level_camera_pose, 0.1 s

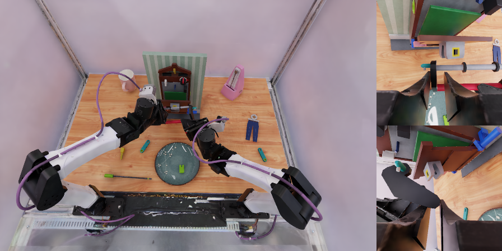R 4 711 432, -31 21 93, 35 93 -9, 13. L -89 706 470, 34 48 81, 92 -36 -17, 22. Camera 917, 2 86 50, 100 -2 0
R501678358469521593535593491013 L478677368534548581592464483022

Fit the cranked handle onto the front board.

R501676358469519593533594492000 L477678367533549581592465484022
